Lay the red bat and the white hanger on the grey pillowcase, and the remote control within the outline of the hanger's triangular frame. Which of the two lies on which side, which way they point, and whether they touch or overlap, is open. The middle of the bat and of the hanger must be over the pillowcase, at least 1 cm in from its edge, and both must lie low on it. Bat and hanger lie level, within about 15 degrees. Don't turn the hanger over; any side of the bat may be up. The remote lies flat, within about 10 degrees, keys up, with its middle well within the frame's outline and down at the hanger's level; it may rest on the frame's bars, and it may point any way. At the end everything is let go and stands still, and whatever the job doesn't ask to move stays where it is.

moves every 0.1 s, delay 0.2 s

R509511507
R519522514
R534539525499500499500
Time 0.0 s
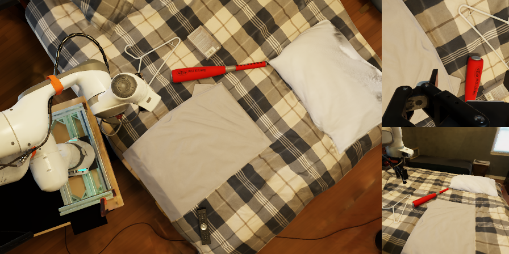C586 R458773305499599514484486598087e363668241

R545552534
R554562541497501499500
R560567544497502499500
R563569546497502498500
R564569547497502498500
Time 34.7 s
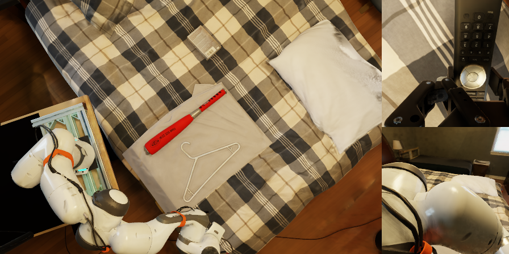C586 R525856144502600497401501486049e431729190

R490492508503500502490
R493497505
R496501504
R499503502
R502504501
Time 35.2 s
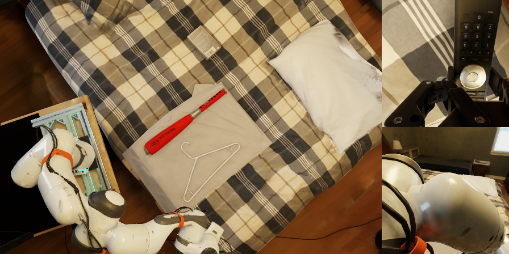C586 R522852146499600499401499486049e430726190

R503502500
R504501499
R504501498
R504501498
R504501498
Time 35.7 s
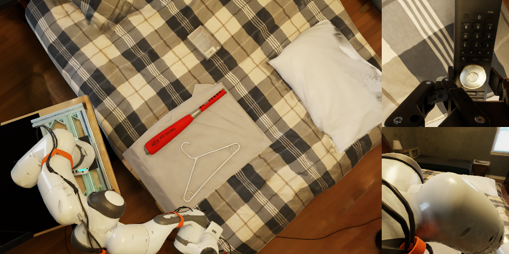C586 R521853147499600500401499487049e430725190

R504501498
R504501498
R504501498
R503502498
R503502499
R502503499
R502503500
R501503500
R501502500
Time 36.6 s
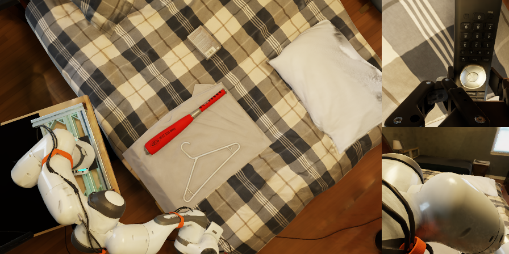C586 R522853147499600500401499486049e430725190

hold
R502500512499501500490
R503499526499502500490
R504499547499511500490
R503498565499521500490
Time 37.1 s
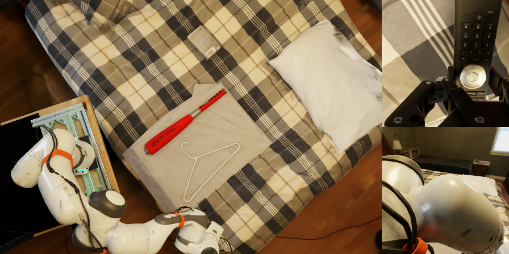C586 R523853148499600500401499486049e430726190

R499496576499529501490
R495491578499534502490
R491488576498537502490
R489486573497538502490
R488486571497539502490
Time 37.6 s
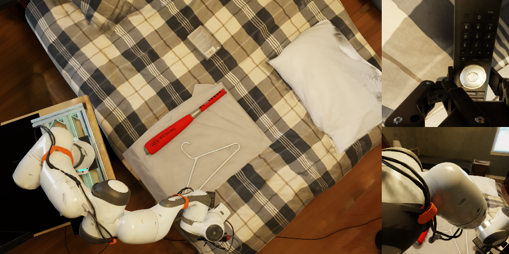C586 R530856175501600502401500516049e436722201

R488486571497539502490
R488487570497537502490
R489487570497535501490
R489492564497527501490
R489496558498519501490
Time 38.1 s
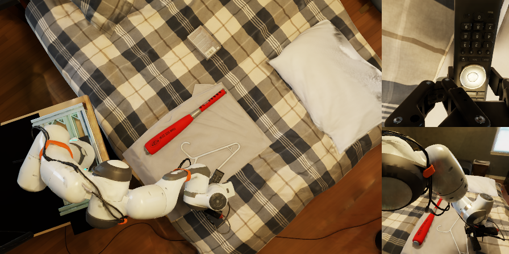C586 R532855202500600502415499553049e440717214

R488507541498512501490
R488516526498508501490
R488521509498505500490
R490524499498504500490
R491520495498504500490
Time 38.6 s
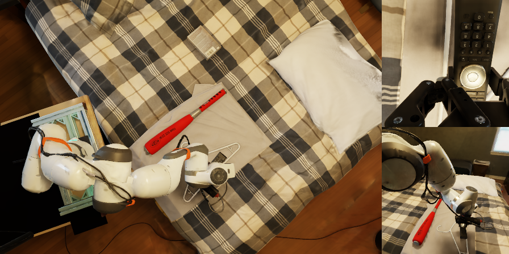C586 R532858224499600501425498566049e443716225

R493514494498504500490
R496508495498504500490
R498504497498503499490
R499501497498503499490
R499501497498503499490
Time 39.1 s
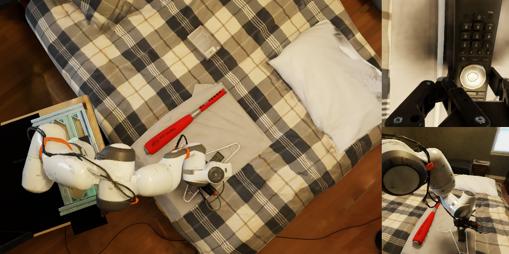C586 R530864223499600501426498567049e445719226

R498500497498503500490
R498500497498503500490
R498500497498503500518
R498501497498503500518
R498501497498502500518
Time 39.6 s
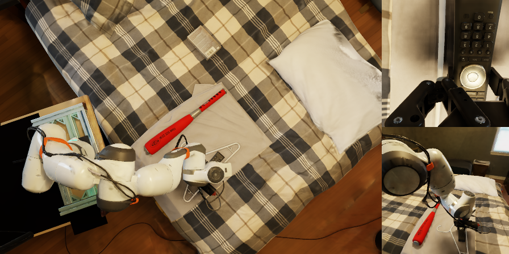C586 R531864223499600501426498567049e445719226

R498500498498501500511
R498500498
R498500499
R498500499
R498500499
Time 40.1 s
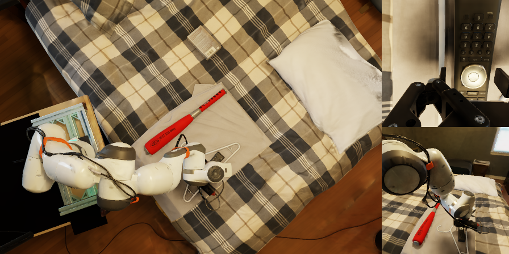C586 R531864223499600500427500569067e445719226

R498500499
R498500500
R498500500
R498500501
R498500501
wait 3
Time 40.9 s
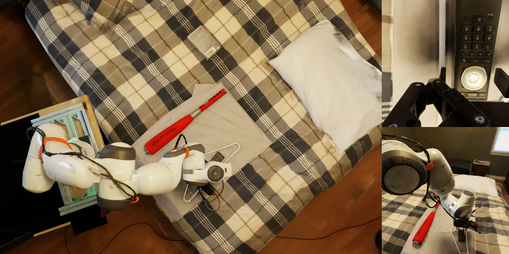C586 R530865223499600499427500569067e445719227

hold
R500486500
R500474500
R499454500
R497437500
R493430501
R490429503502501503500
R488439504502501503500
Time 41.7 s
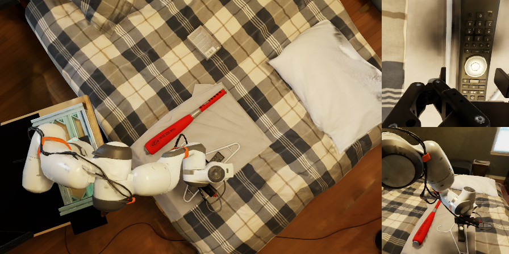C586 R533855222502600498427503568067e442713227

R487450504503501503500
R488469505503501503500
R489483505503501503500
R490493506503500503500
R492497506503500503500
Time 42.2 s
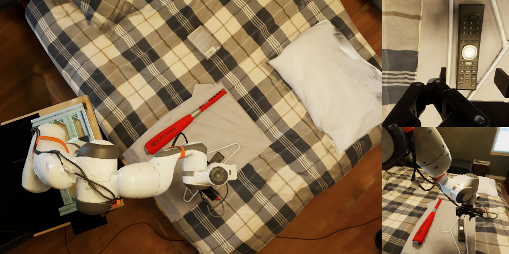C586 R532836221502600497427503568067e436701228

R493497506503501502500
R495496505503501502500
R496495504503500502500
R497495502
R499496501
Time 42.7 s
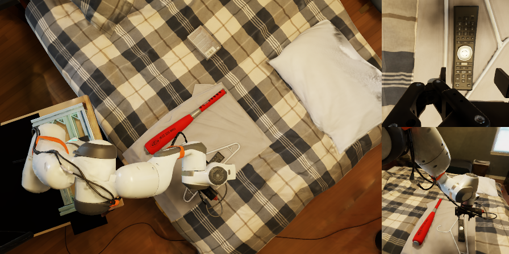C586 R531835222500600498428501569067e435700228

hold
hold
hold
hold
hold
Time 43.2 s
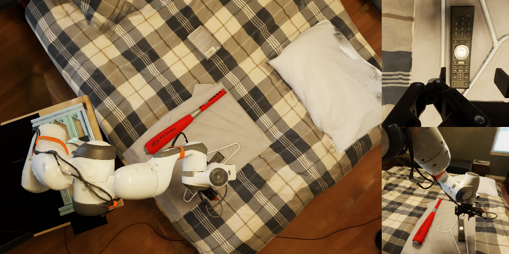C586 R530834223499600500428499569067e434700228

hold
hold
hold
hold
hold
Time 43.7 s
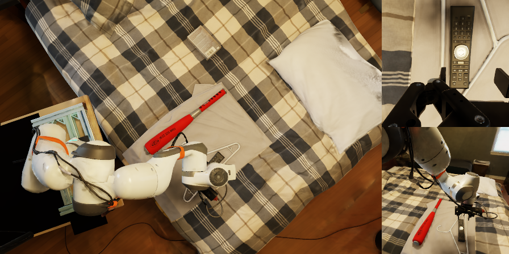C586 R530834223499600500427499568067e434700228

hold
hold
hold
hold
hold
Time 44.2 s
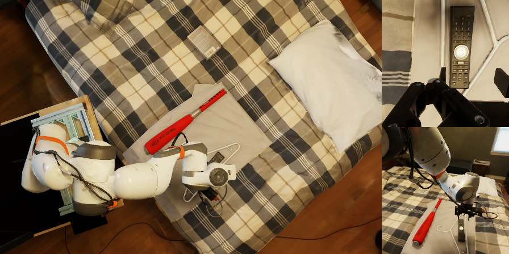C586 R530834223499600500427499568067e434700228

hold
hold
hold
hold
hold
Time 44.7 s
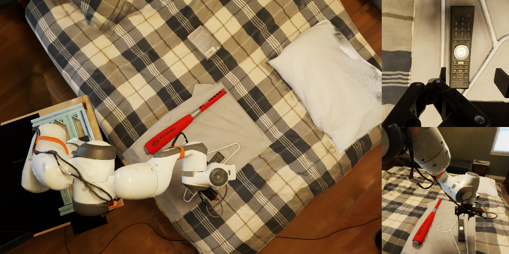C586 R530834223499600500427499568066e434700227

done
